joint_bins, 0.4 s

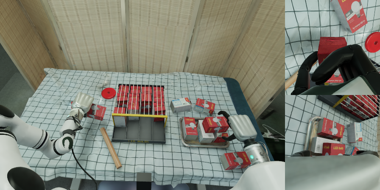R joints 10 -74 3 -88 -90 85 -15, 351 -354 182, 43 45 -78, 84 13 53, 96, tips -16 72 137, -24 156 139, -30 84 91, -39 83 66, -55 82 58. L joints -45 -81 -5 -96 37 74 62, 470 291 128, 26 1 -97, 95 -15 26, 56, tips 1 85 130, 17 133 149, 20 81 84, 34 84 73, 49 86 63. Camera -44 12 827, 66 -1 -75, 1 -100 2

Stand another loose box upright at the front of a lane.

128 128 128 128 128 128 128 255 128 128 128 128 128 128 128 128 128 128 128 128 128 128 128 141 130 161 114 188 163 152 122 128 128 128 128 128 128 128 128 128 128 128 128 128 128 128
